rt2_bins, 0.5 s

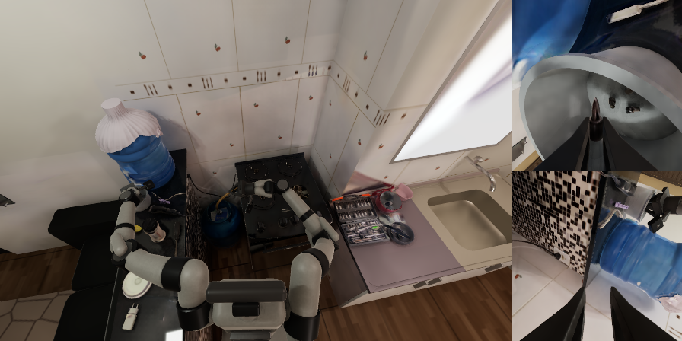R 488 88 276, 19 87 -45, -25 49 84, 21. L 529 602 196, 40 29 -87, -69 -52 -49, 10. Camera -104 -34 1159, 63 1 -77, -2 -100 -3

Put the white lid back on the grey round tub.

0 128 128 128 128 128 128 194 127 128 127 129 128 129 184
